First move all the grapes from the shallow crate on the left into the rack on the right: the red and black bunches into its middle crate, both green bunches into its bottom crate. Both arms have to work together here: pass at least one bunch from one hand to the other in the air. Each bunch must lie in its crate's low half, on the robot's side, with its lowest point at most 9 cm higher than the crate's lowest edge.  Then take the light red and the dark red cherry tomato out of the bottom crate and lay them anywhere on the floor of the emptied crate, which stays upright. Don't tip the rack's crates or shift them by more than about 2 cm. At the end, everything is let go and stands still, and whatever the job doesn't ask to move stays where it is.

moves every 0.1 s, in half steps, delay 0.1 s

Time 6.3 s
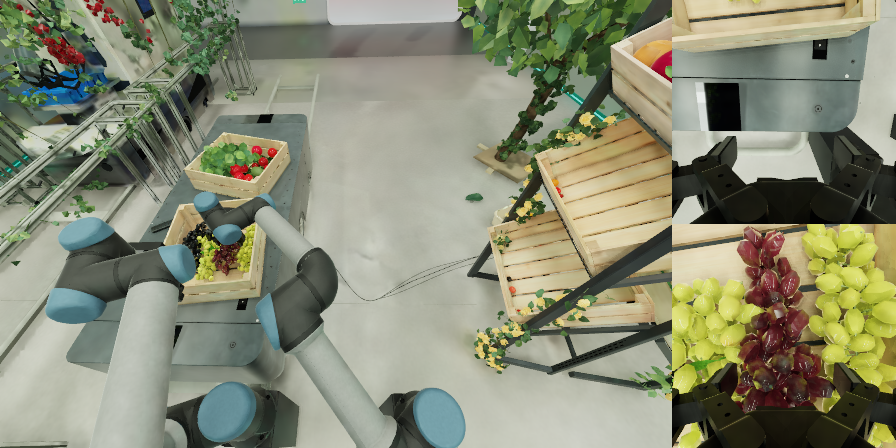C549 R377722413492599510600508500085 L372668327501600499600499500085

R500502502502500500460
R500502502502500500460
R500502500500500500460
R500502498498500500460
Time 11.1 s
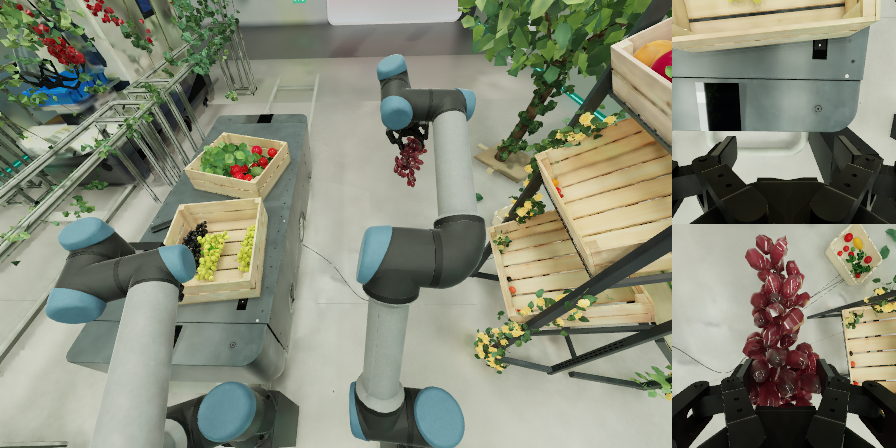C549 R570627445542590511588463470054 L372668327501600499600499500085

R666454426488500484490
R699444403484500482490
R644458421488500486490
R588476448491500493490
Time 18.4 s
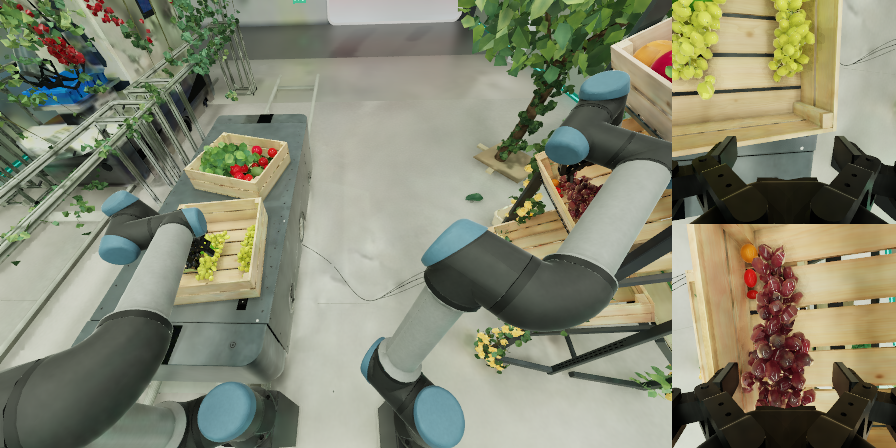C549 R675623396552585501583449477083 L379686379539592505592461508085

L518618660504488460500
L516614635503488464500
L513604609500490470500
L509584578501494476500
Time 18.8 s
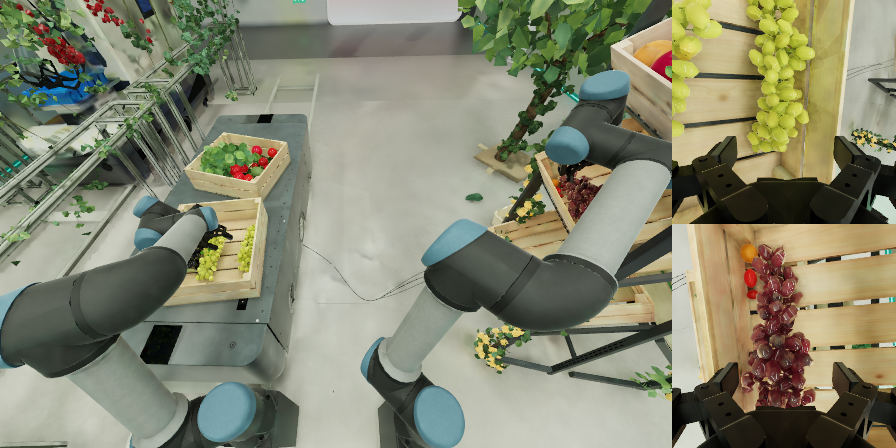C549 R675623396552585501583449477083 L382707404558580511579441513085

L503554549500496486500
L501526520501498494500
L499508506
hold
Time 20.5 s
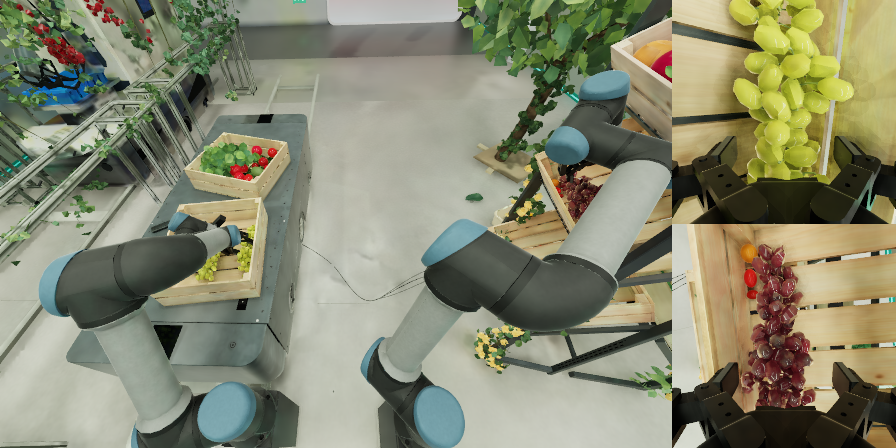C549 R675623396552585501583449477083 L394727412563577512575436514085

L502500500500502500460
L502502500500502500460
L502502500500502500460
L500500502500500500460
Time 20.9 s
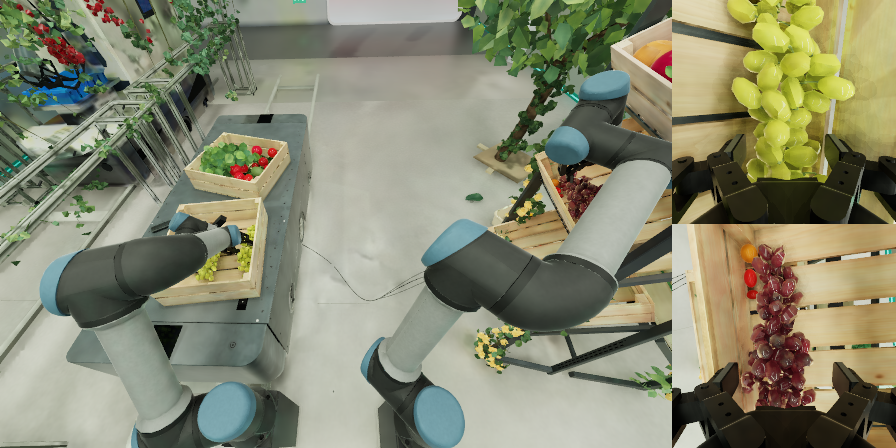C549 R675623396552585501583449477083 L395728412563577511575436514054

L500500502500500500460
L500500500500500500460
L500500500500500500460
L500500500500500500460
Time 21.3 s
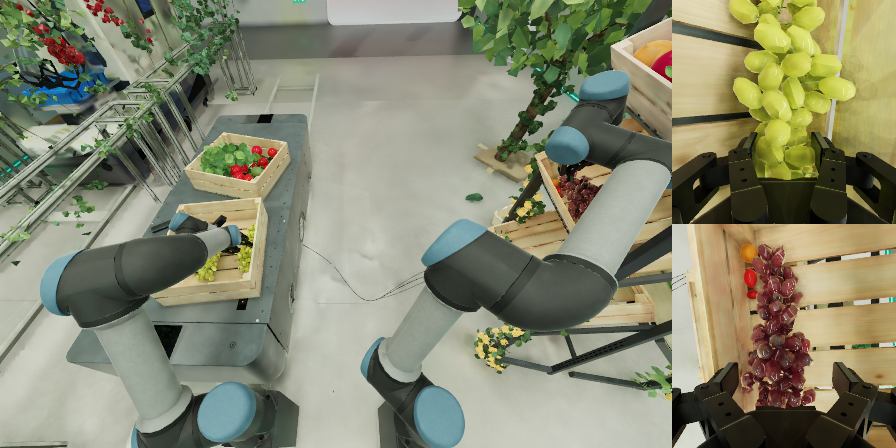C549 R675623396552585501583449477083 L395728412563576511575436514046

L495488503
L485458508
L472416512
L460374513
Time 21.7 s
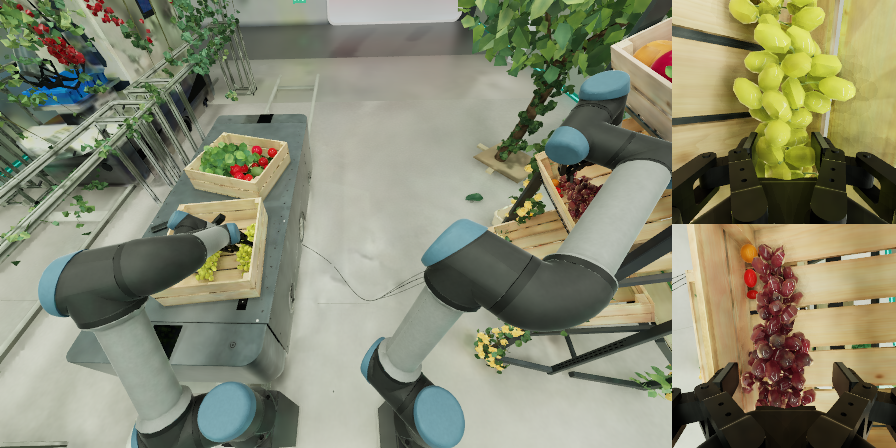C549 R675623396552585501583449477083 L393722413564576511575436514046

L453346508
L452334499
L459340490
L468364485
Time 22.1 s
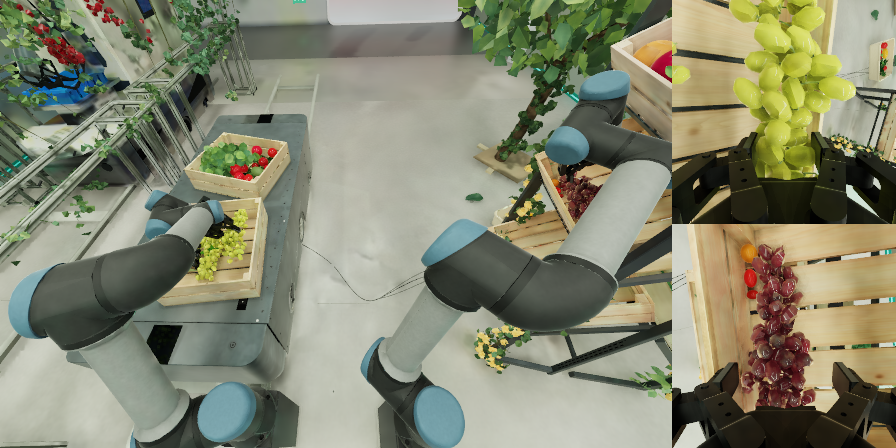C549 R675623396552585501583449477083 L385696413564576511575435514046

L480406487
L489452494
L494482499
L496492499
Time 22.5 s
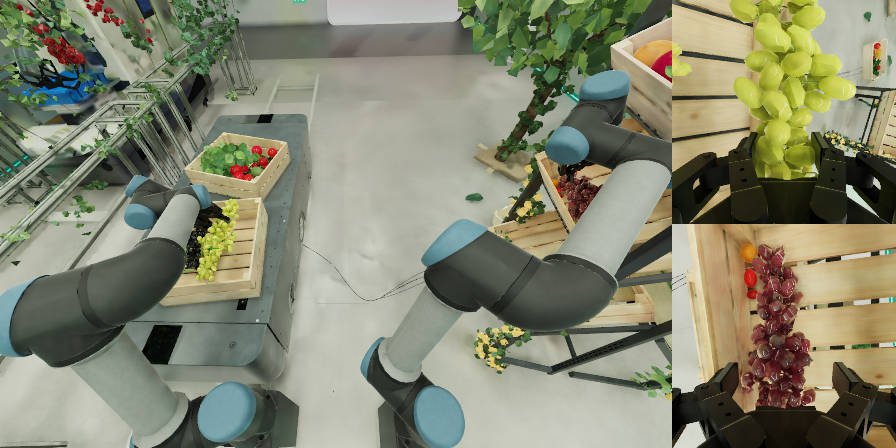C549 R675623396552585501583449477083 L383685411564576511575435514045

L496492499
L498492500
L498492500
L498494500
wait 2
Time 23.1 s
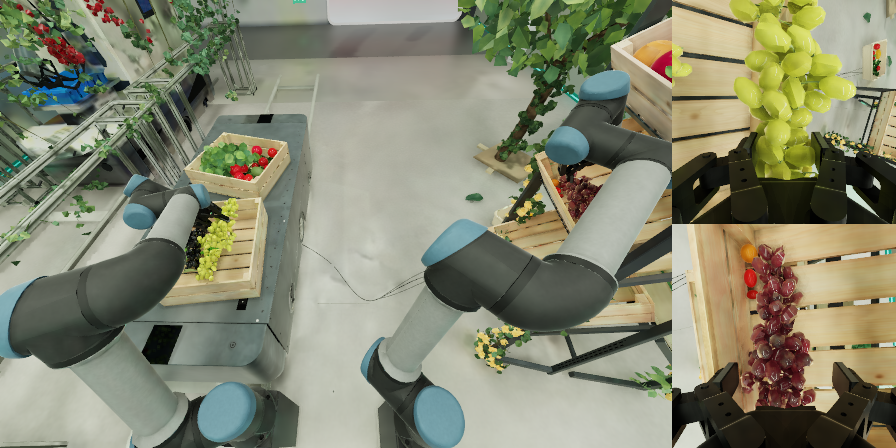C549 R675623396553585501583449477083 L383684411564576511575436514045

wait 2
L528496504500506498490
L598486510497520490490
L696470511495538477490
L779456498493552467490
L701468494495536477490
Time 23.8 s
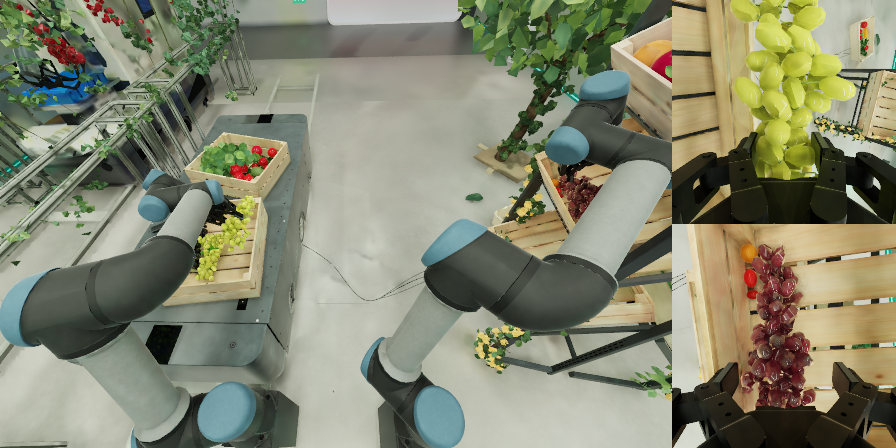C549 R675623396553585501583449477083 L411680412572569497569428502045

L715462475493540475490
L733456454490542472490
L710460456491538477490
L681462448491532481490
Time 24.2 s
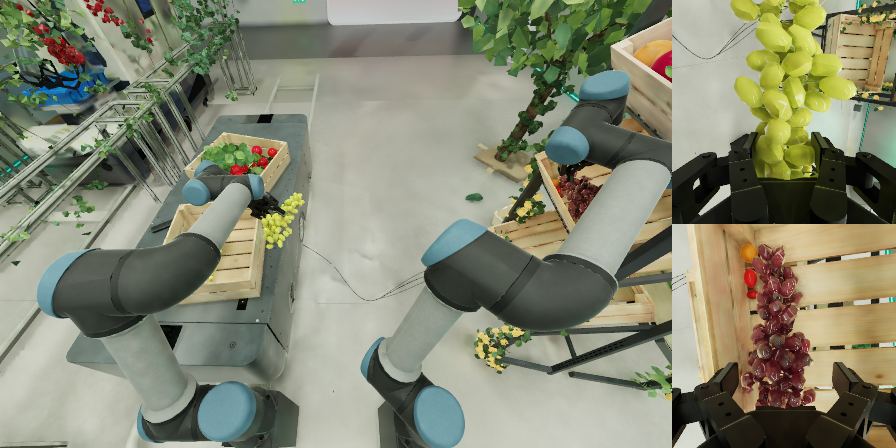C549 R675623396553585501583449477083 L451672406579556474555417490045

L653468447490528483490
L655466443490528483490
L571484471495512491490
L519496493
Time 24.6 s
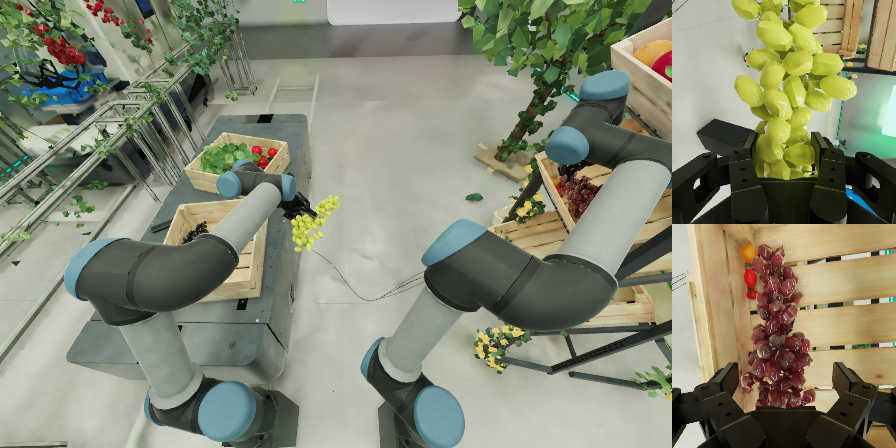C549 R675623396553585501583449477083 L473667398579548461546412487045

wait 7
R495504505
R481512522508500501500
R457524545518502504500
R430538569529504508500
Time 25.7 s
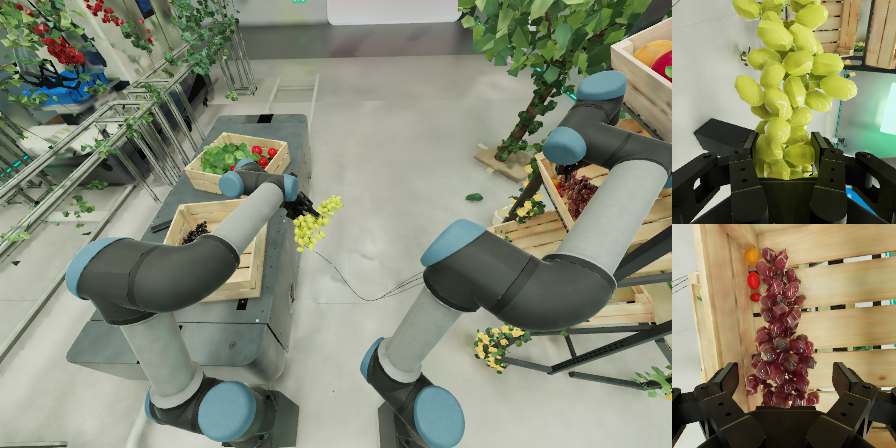C549 R672624400552585505583451475083 L473667398579547461546412487045

R403546587537504513500
R375554602544504518500
R350560608549504523500
R321564610550504529500
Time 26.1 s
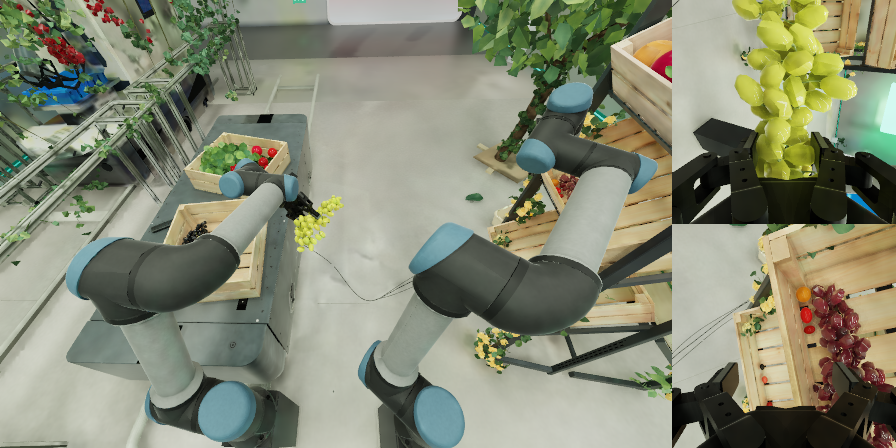C549 R651633417544586525587468462083 L473667398579547461546412487045

R298564605552504535500
R273562596552502544500
R253562577549502551500
R240556555545500557500
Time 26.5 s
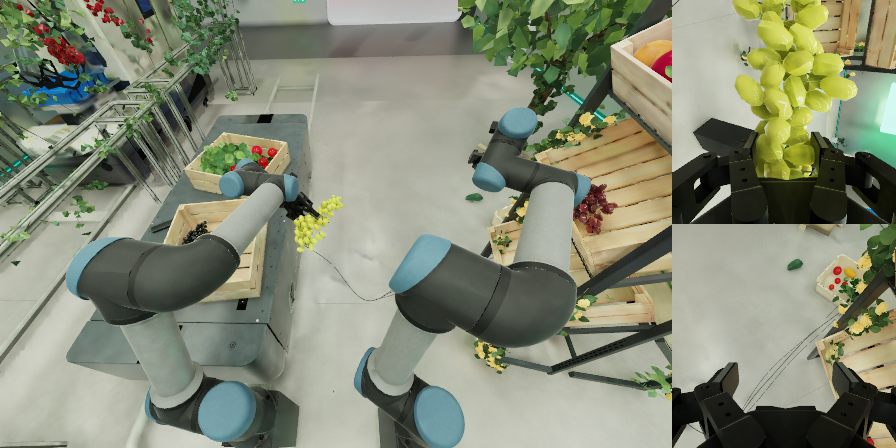C549 R612645435523582553589504455083 L473667398579547461546412487045

R229550531540496562500
R227546504536494564500
R226540478527490566500
R236534451519488565500
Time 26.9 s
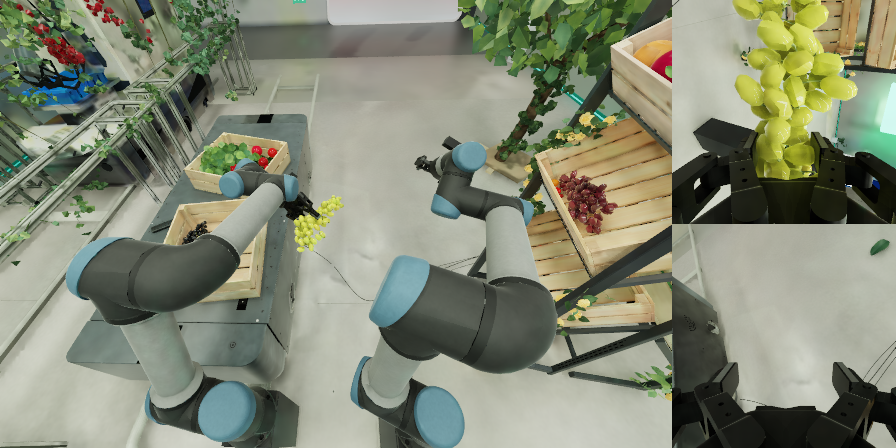C549 R563653437490570570580547464083 L473667398579547461546412487045

R249528429513486564500
R272524412508484560500
R295518403502484555500
R322514399499484548500
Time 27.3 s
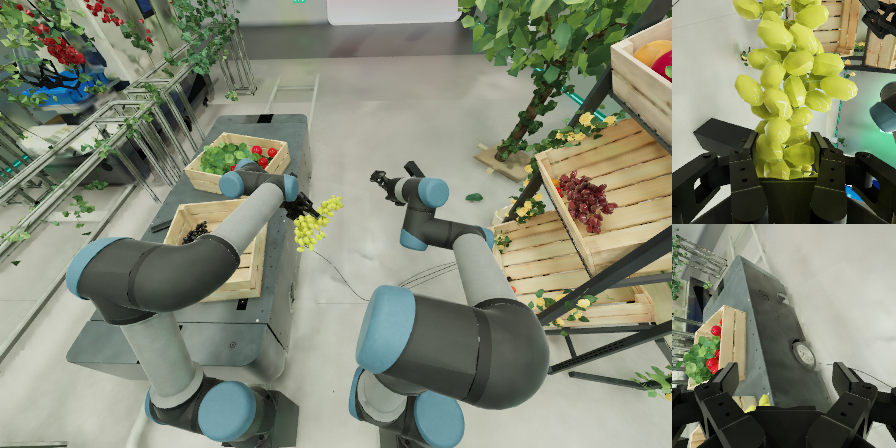C549 R521657423459556572559576474083 L473667398579547461546412487044

R352512403496484542500
R383510411495486534500
R417508432497488524500
R450506455498494514500
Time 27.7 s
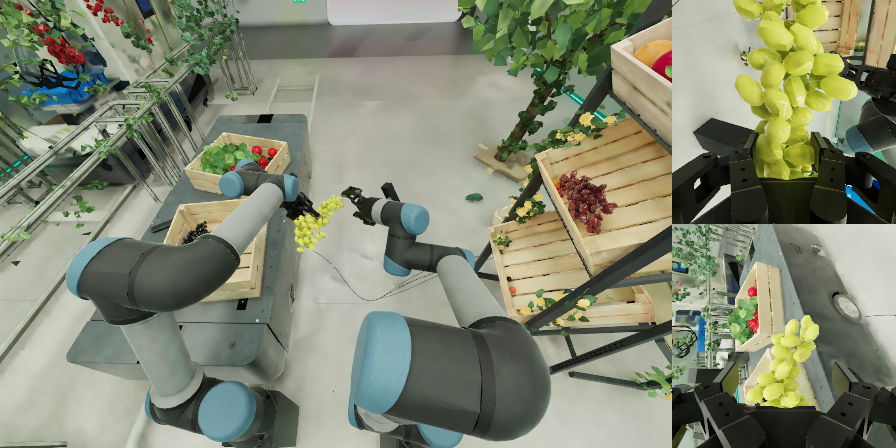C549 R498658407441546566543587477083 L473667398579547461546412487044

R478504481499496506500
R493502493
hold
hold
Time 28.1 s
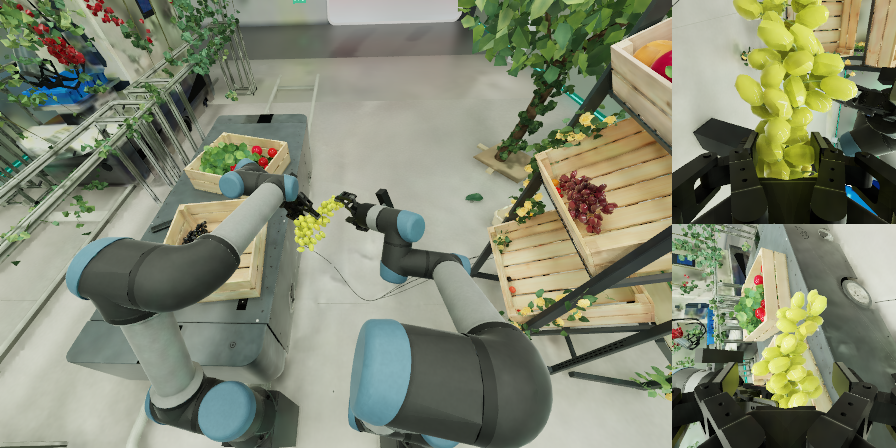C549 R495659405439545565541588478083 L473667398579547461546412487044

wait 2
R487514520
R453540562
R418570598
R415572589
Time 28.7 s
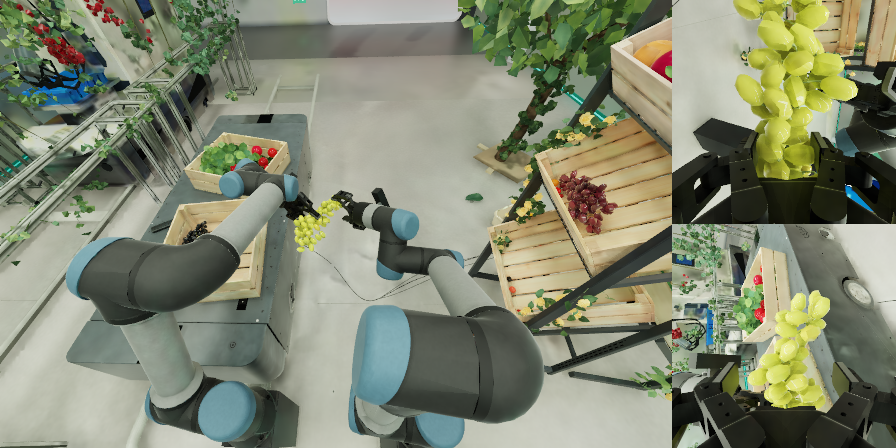C549 R488664413439545565541588478083 L473667398579547461546412487044

R451542548
R484514514
hold
hold
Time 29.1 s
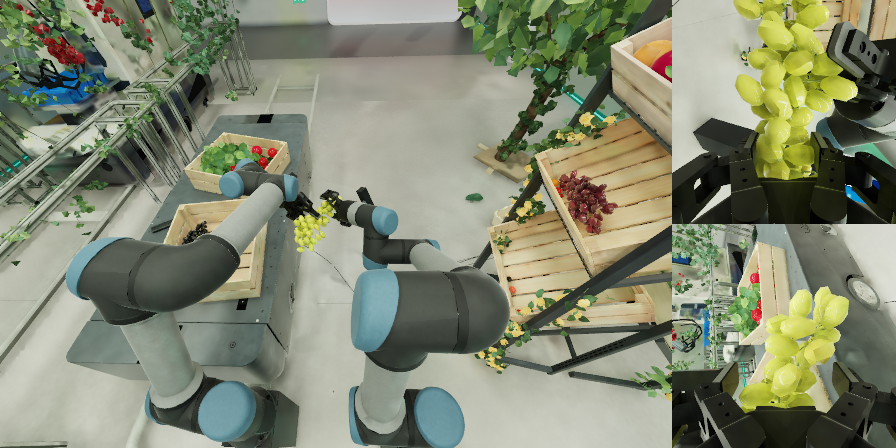C549 R482670419439545565541588477083 L473667398579547461546412487044

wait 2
R500502502500500500460
R499502504500500500460
R499502504500500500460
R500500502500500500460
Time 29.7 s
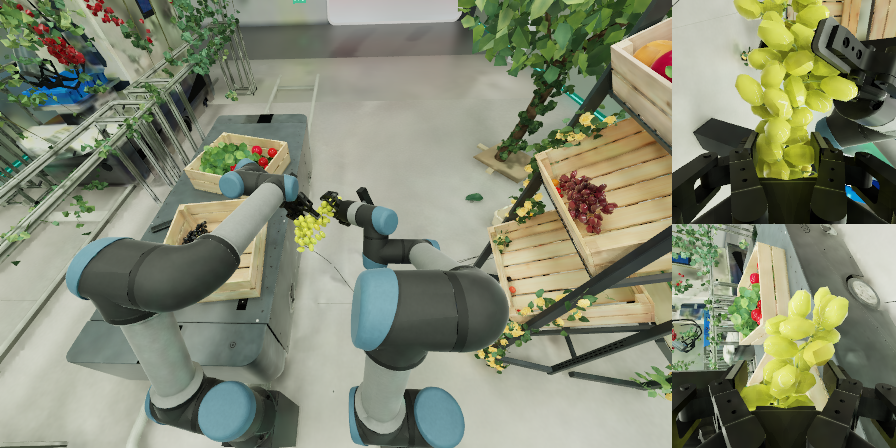C549 R482670420439545565541588478052 L473667398579547461546412487044

R500502500500500500460
R500500500500500500460
R500500500500500500460
R500500498500500500460
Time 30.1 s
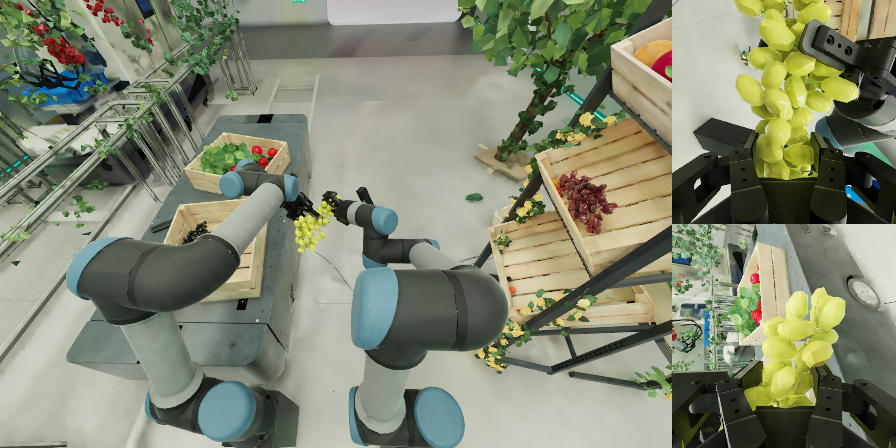C549 R482670420439545565541588478043 L473667398579547461546412487044

L498498500500500500540
L498496502500500500540
L498496502500500500540
R500500500500500500460 L498498502500500500534
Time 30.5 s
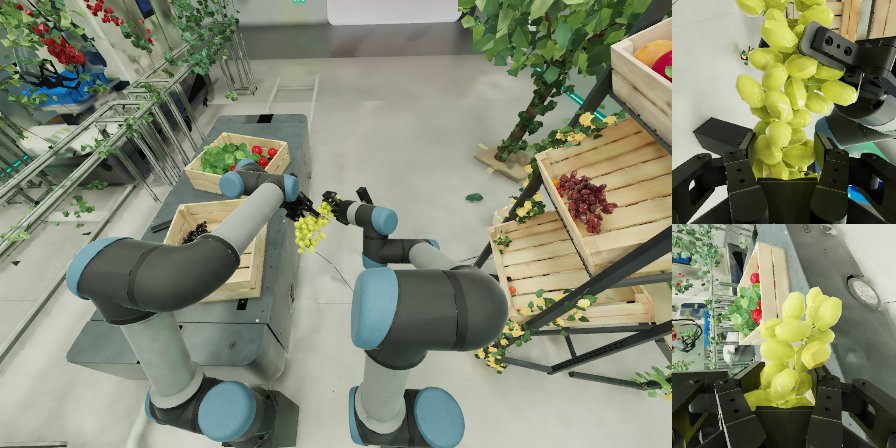C549 R482670420439545565541588478034 L473667398579547460546412487064

R500500500500500500466 L498500502500500500521
R500500500500500500467 L498500502500500500509
R500500500500500500467
R500500500500500500467
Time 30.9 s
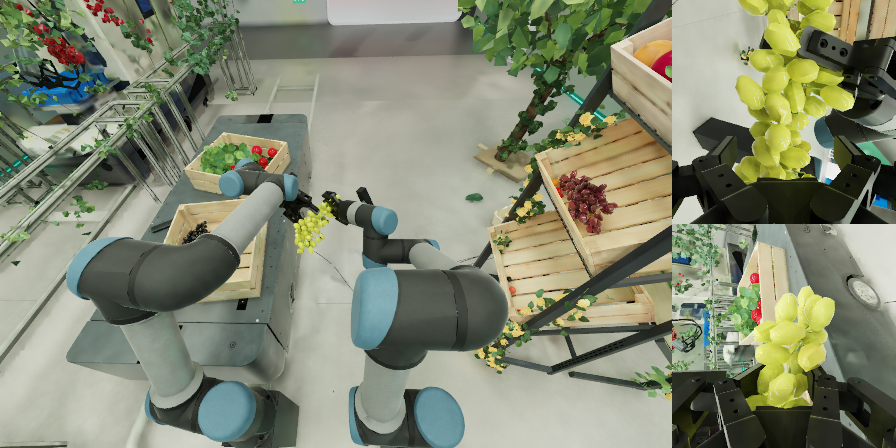C549 R482670420439545565541588478033 L473667398579547460546412487085

hold
L489494507
L464480523
L434462539
L415450547
L414450540
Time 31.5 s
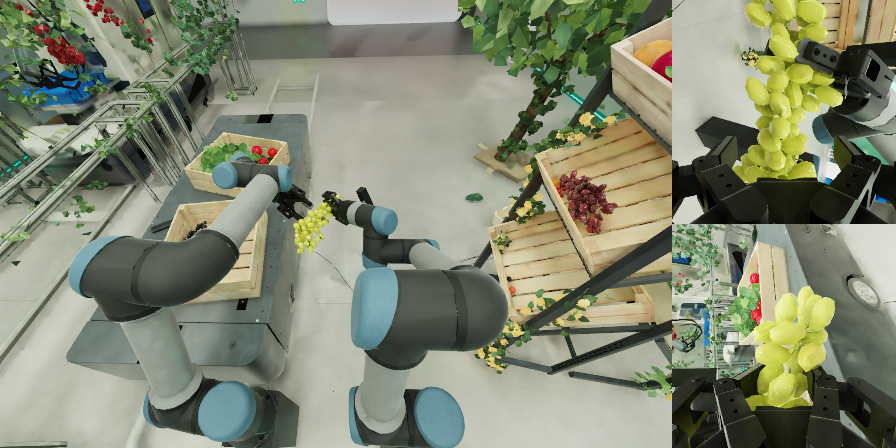C549 R482670420439545565541588478033 L463661404579547460546412487085

L436462527
L468482512
L492496503
hold
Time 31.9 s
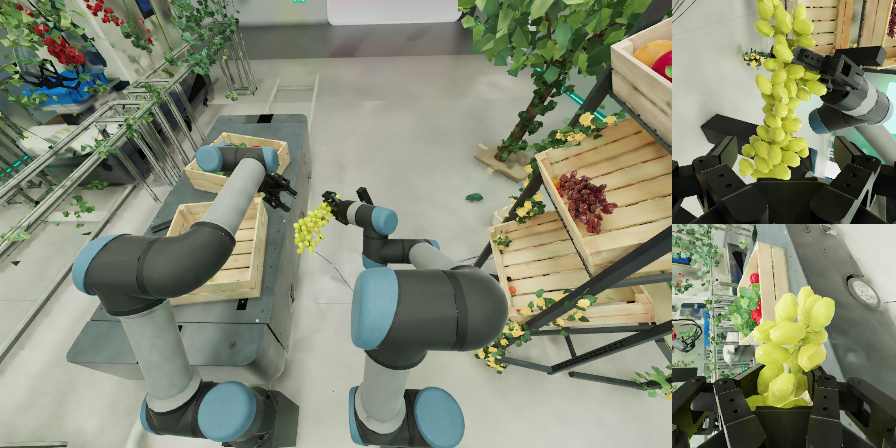C549 R482670420439545565541588478033 L455657407579547460546412487085

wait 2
R509502507500502500490
R535512527499510496490
R573526557497520490490
R616540583495532481490
R658552601491542475490
